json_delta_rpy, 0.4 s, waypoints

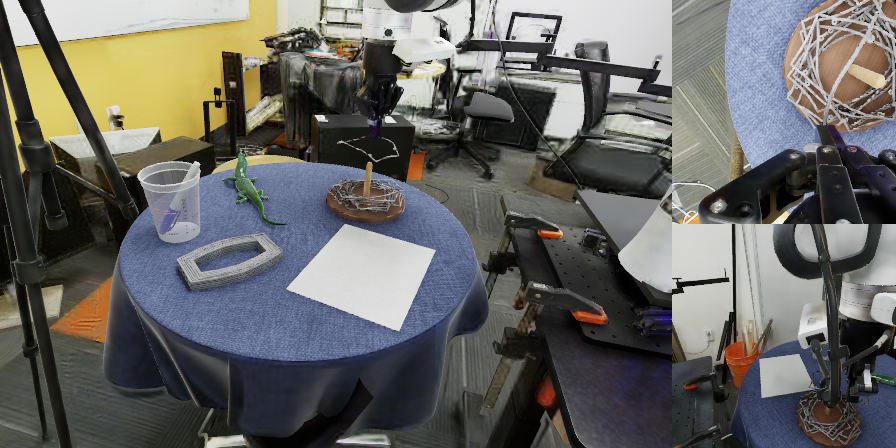R 481 -221 134, -1 0 -100, 55 84 0, 2. Camera 413 556 378, 15 -84 -52, -98 -21 6

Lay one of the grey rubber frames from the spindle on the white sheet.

{"arm": {"position": {"x": 0.6, "y": 17.6, "z": -0.4}, "rotation": {"roll": 0.0, "pitch": 0.0, "yaw": 9.1}, "grip": 0.00}}
